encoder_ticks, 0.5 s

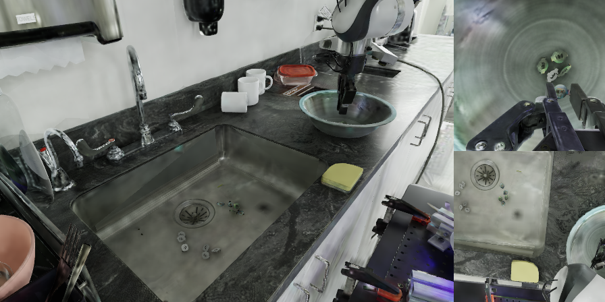R joints -29 2 -7 -141 0 143 -63, 387 -277 213, -1 -1 -100, -45 89 0, 20. Camera 193 590 572, 50 -69 -52, -82 -57 -3
1723,2070,1974,439,2043,3672,1333,20

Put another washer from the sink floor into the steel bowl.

1715,2131,1972,465,2072,3709,1321,0
